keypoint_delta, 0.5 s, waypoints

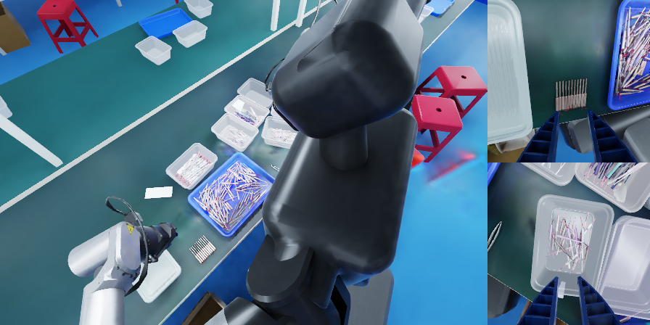R 186 729 660, -11 99 1, 9 0 100, 20. L -225 766 160, 20 94 26, 59 -33 74, 29. Camera 917, 0 86 50, 100 0 0

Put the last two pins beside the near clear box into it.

done
